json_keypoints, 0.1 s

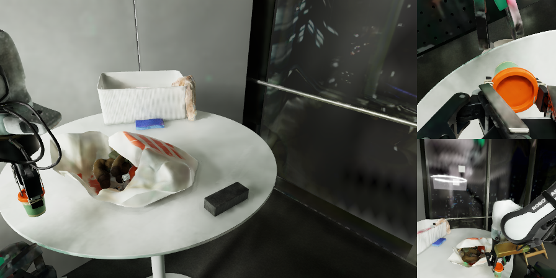R 264 174 107, 0 0 -100, 41 91 0, 49. Camera -34 -367 516, 82 35 -46, 41 -91 3
{"arm": {"points": [263.4, 174.1, 227.4, 249.7, 142.4, 107.4, 277.8, 205.5, 107.4]}}

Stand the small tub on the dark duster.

{"arm": {"points": [261.9, 172.6, 225.7, 256.4, 159.5, 105.7, 268.1, 185.6, 105.7]}}
